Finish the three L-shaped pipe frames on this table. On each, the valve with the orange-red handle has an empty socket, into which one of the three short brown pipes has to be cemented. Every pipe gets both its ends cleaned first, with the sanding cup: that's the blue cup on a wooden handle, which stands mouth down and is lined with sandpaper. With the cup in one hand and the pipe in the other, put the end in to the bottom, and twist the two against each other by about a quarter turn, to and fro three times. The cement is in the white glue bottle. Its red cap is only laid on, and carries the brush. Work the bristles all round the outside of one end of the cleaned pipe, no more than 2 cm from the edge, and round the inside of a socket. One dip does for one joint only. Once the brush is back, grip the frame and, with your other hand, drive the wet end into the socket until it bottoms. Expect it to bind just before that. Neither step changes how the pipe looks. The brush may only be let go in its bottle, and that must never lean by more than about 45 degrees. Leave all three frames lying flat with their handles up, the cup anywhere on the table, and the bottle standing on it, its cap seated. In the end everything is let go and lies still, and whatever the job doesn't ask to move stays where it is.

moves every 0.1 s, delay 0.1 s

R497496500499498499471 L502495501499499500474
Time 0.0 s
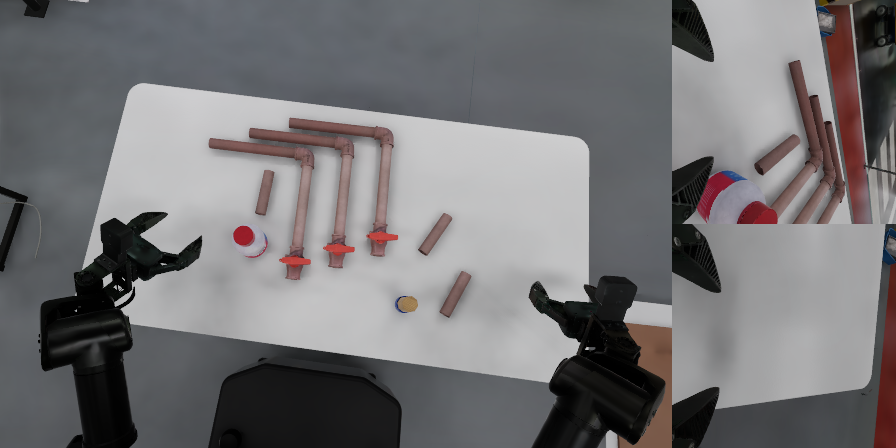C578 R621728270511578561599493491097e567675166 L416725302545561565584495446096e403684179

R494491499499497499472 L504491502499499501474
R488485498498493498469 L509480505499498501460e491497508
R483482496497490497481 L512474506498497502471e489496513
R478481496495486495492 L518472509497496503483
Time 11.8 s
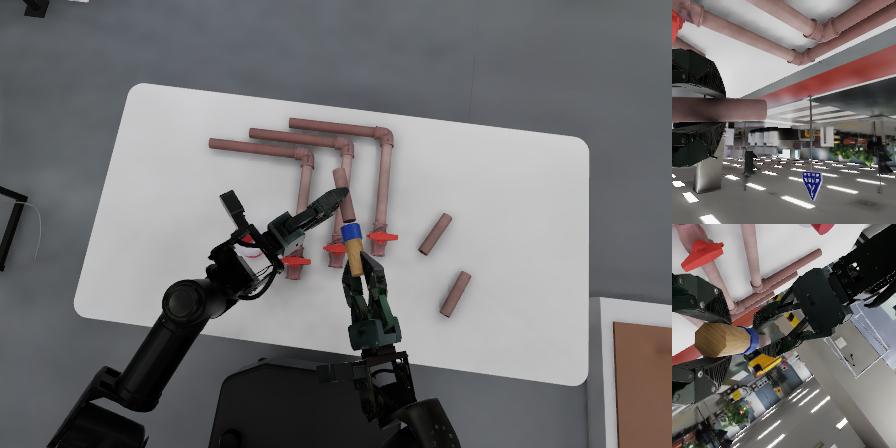C578 R507690279480509598559421519032e574671151 L504693309577521560517402512025e404679200

R501501510
R499501510
R498500509
R498501509
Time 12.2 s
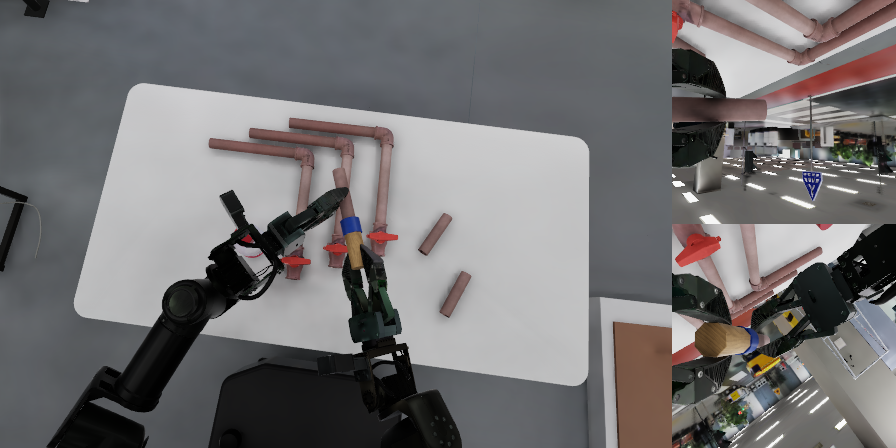C578 R507690282480509598558421519032e573672153 L504693309577521560517402512025e404679200

R498501509
R499501505
R498501504
R496501505
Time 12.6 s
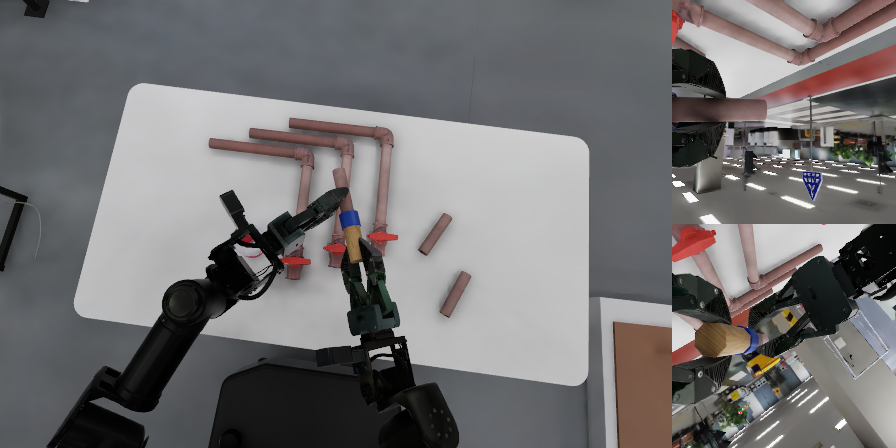C578 R507690285480509598558421519032e572673155 L504693309577521560517402512025e404679200

R495501506
R496500506
R497500504
R498500502497501514490 L502500498
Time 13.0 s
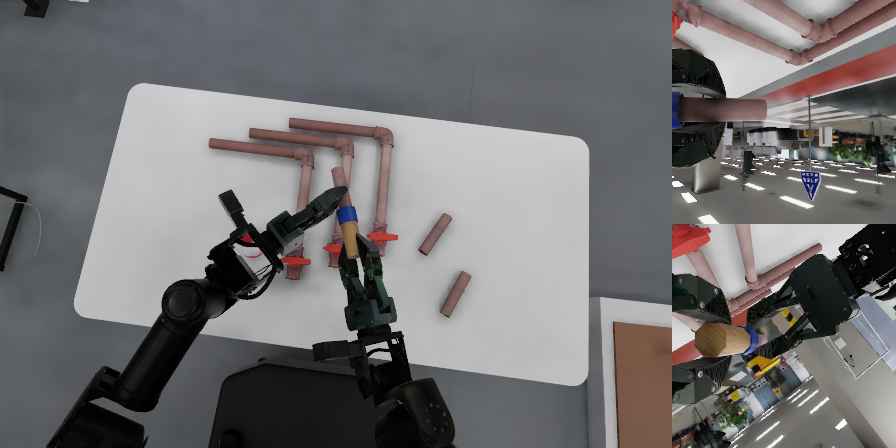C578 R505690287480509598559421519032e570674156 L503692309577521561517402512025e404679200

R499501500494502529490 L503501497
R501501499491504543490 L504501496
R501501499489505552490 L504501496
R501501499488506555490 L504501496
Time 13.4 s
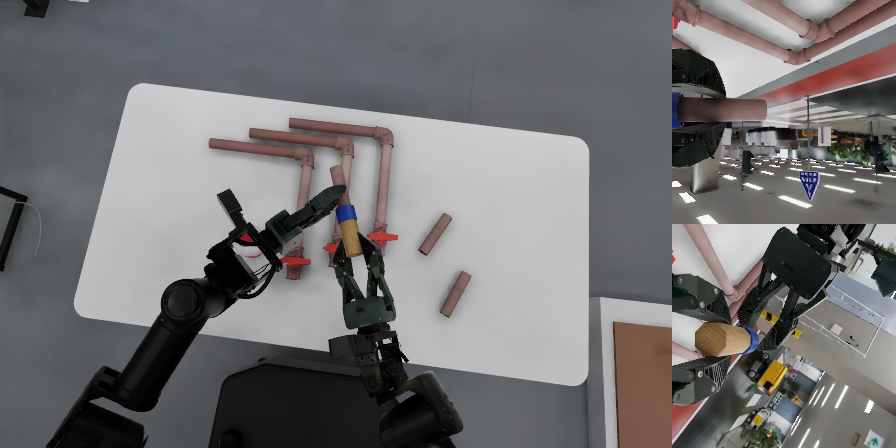C578 R505690288479508597588458522032e564677151 L502692310577521561517402512025e404679200

R502501500488506555490e454514474 L504502496
R502501500488506556490e453512478 L504502496
R503502500488506556490 L504502496
R503502500490505546490 L504502496
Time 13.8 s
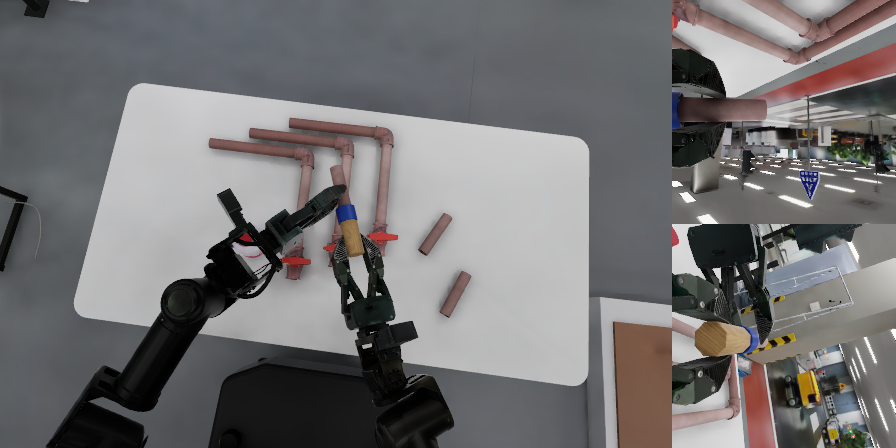C578 R504690288479509597591539516032e548682143 L503692310577521561517402512025e404679200

R504502500492505537490 L503502496
R503502500499502505490e511499503 L503501497
R503502500504499477490e534496510 L503501497
R502501500509495456490 L502501497
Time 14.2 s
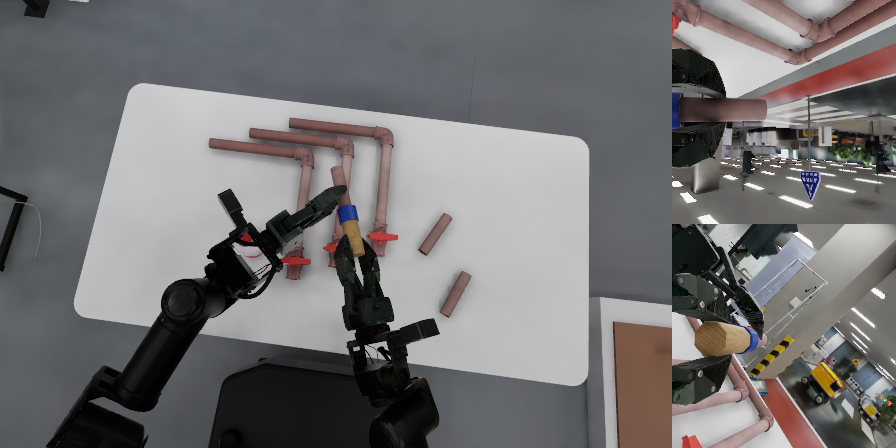C578 R504690287480508598576564510032e543682141 L503692310577521561517402512025e404679200

R501500501511495448490 L502500497
R500500501511495445490 L502500498
R500499501511495445490 L502500498
R500499500511494445490 L502500497
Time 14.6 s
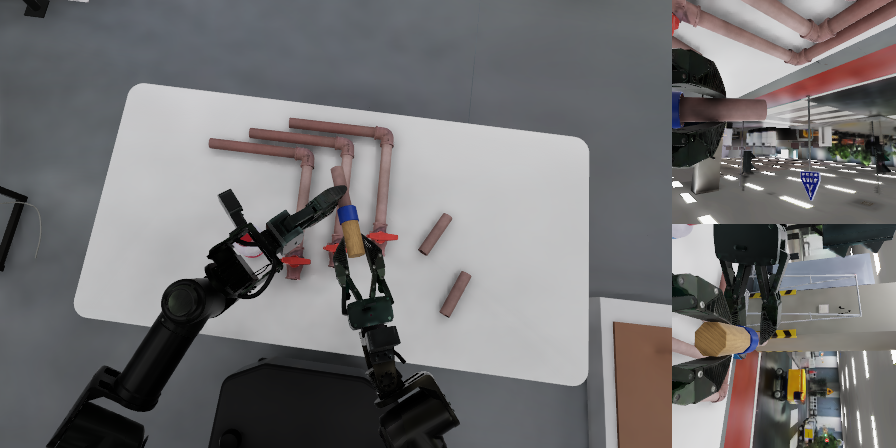C578 R505691287481509598596483521032e560678149 L503693310577521561517402512025e404679200

R499499500512494445490e527487522 L502500497
R498499500510495454490e519490519 L502500498
R498500500507496464490 L502500497
R498500500501499495490 L502500498
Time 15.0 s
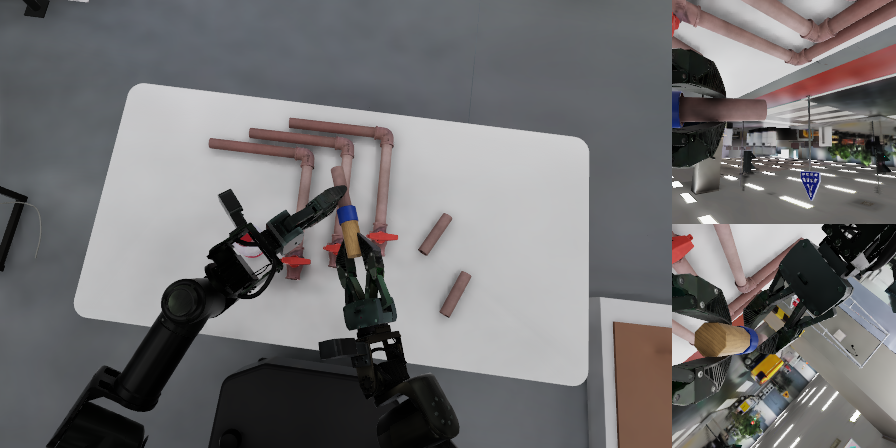C578 R505691288480508598567428520032e569675155 L503693310577521561517402512025e404679200

R498499500495502523490 L502500498
R500500500491504543490 L503500497
R501501500489505552490 L503500497
R502501500488505555490 L503501496
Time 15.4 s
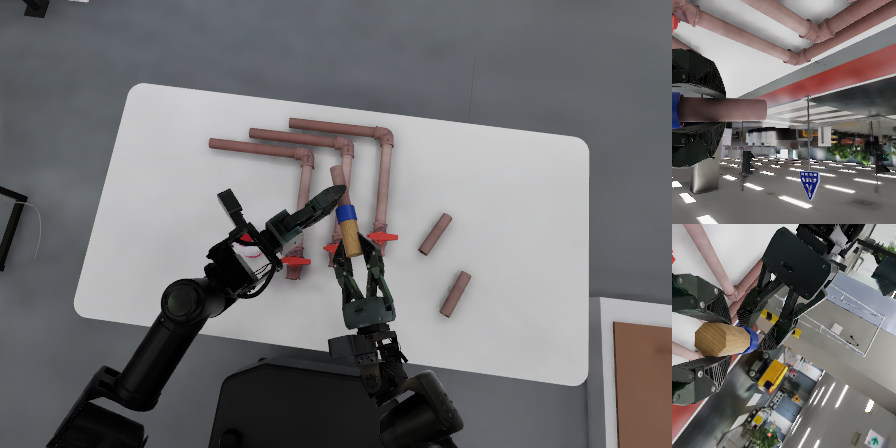C578 R505690288479508597588458522032e565676152 L503692310577521561517402512025e404679200

R502501500488505555490 L503501497
R502501500488506555490e453513477 L503501496
R502501500488506556490e454510480 L503501496
R503501500490506547490 L503501496
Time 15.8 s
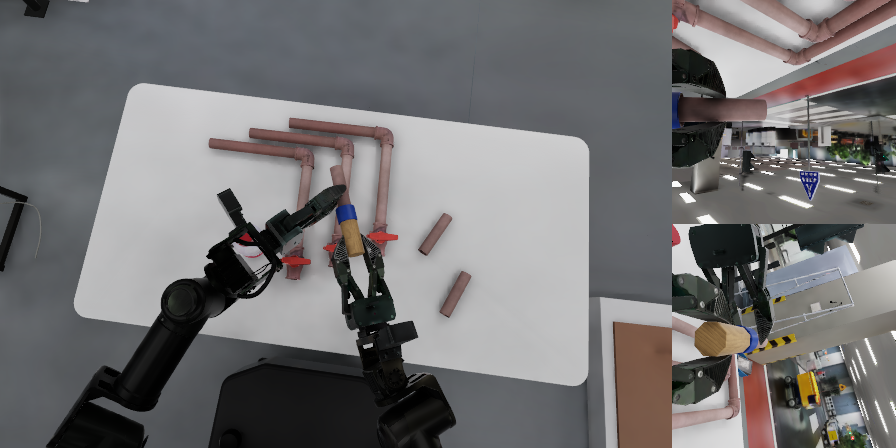C578 R504690288479509597591538517032e550681144 L503692310577521561517402512025e404679200

R503502500492505537490 L503501496
R503502500499501506490 L503501496
R503502500504499477490e528496508 L503501496
R502501500508497457490e544493515 L503501497
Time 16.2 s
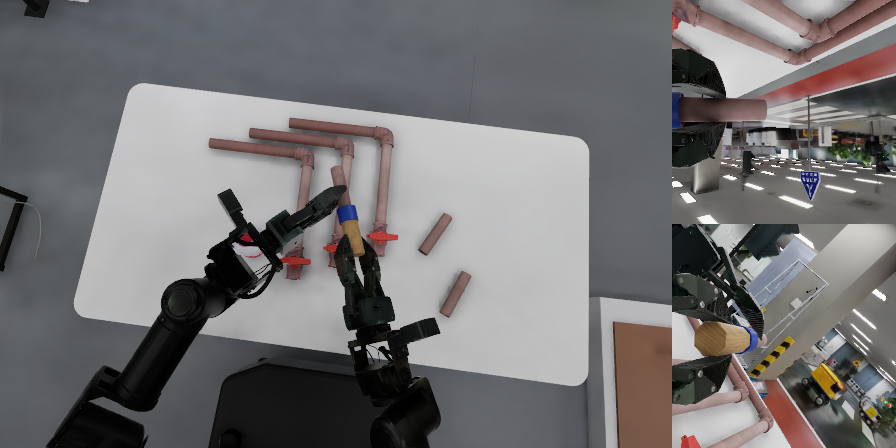C578 R505690287480508598576564510032e543682141 L503692310577521561517402512025e404679200

R501500501511495447490 L502500497
R500500501511494445490 L502500497
R500500501511494445490 L502500497
R500500500512494445490e531487521 L502500497
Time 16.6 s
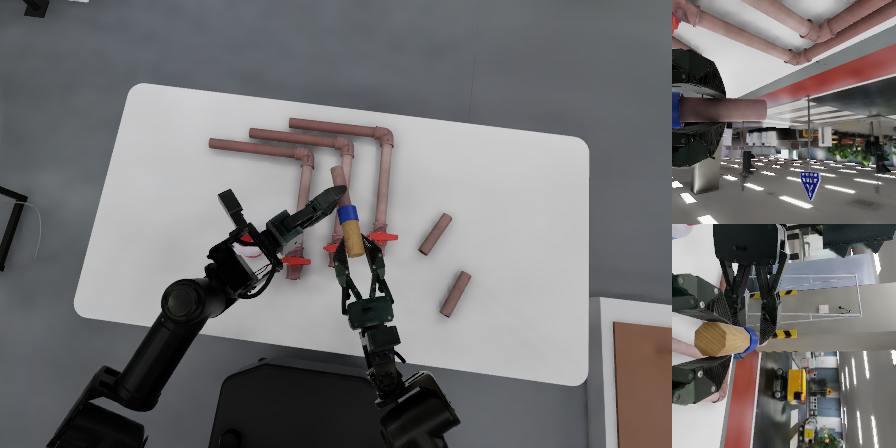C578 R505691288480509598598494520032e560679148 L503693310577521561517402512025e404679200

R499500500512495445490e526487522 L503500497
R499500500509496455490 L503500497
R498499500507496463490 L502500497
R498499500504497480490 L502500497
